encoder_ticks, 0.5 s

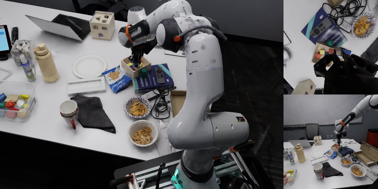R joints -11 44 16 -91 -16 132 -31, 686 30 162, -2 -1 -100, -67 74 1, 26. Camera -365 333 1159, 62 -20 -76, -29 -96 1
1924,2552,2234,1010,1865,3552,1694,26

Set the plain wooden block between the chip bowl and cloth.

1957,2457,2249,854,1869,3622,1782,0
